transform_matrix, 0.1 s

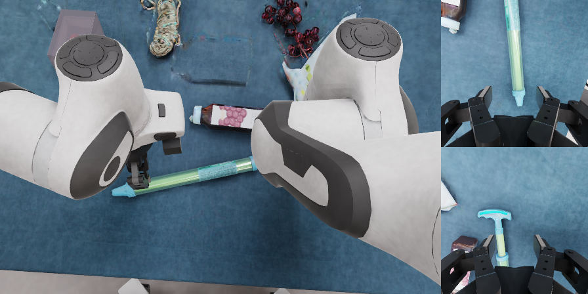R 384 -199 139, -1 -1 -100, -98 -21 1, 52. L 341 101 137, -1 0 -100, -98 -20 1, 60. Camera 101 -56 843, 37 3 -93, 7 -100 0
right matrix: 0.209 -0.978 -0.010 0.384 -0.978 -0.209 -0.010 -0.199 0.008 0.012 -1.000 0.139; gripper: 0.052
left matrix: 0.196 -0.981 -0.007 0.341 -0.981 -0.196 0.000 0.101 -0.001 0.007 -1.000 0.137; gripper: 0.060

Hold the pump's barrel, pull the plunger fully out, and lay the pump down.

right matrix: 0.225 -0.974 -0.003 0.393 -0.974 -0.225 -0.010 -0.195 0.009 0.005 -1.000 0.124
left matrix: 0.221 -0.975 -0.004 0.346 -0.975 -0.221 -0.001 0.089 0.000 0.005 -1.000 0.124
